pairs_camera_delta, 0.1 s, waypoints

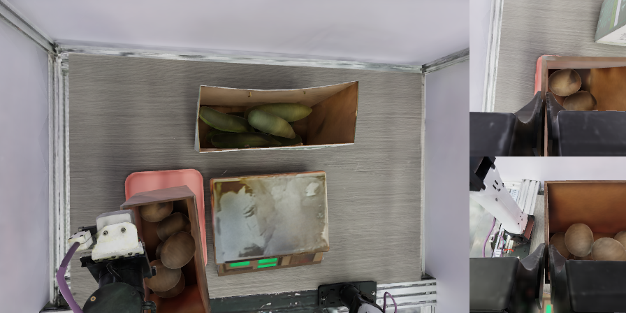R -62 319 480, -97 13 19, -13 -99 0, 4. L -184 123 487, -25 -71 66, 97 -13 23, 4. Camera 852, 17 1 -99

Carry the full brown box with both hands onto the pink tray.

R: position x=-34 y=-8 z=+22 rotation rx=+1.0 ry=-1.1 rz=+5.1 grip=-4 | L: position x=-12 y=-24 z=+33 rotation rx=+1.2 ry=+3.4 rz=+4.7 grip=-4
